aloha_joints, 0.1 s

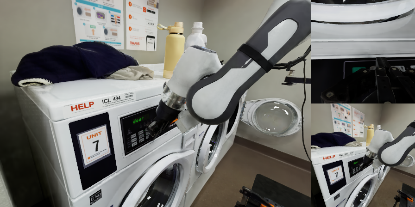R joints 5 -5 2 -151 -5 171 11, 521 73 -168, 40 5 -91, 0 100 6, 0. Camera 207 445 136, 60 -73 -34, -76 -65 6
[0.088, -0.085, 0.041, -2.644, -0.084, 2.988, 0.200, 0.00]

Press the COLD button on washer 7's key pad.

[0.087, -0.050, 0.038, -2.608, -0.082, 2.986, 0.192, 0.00]
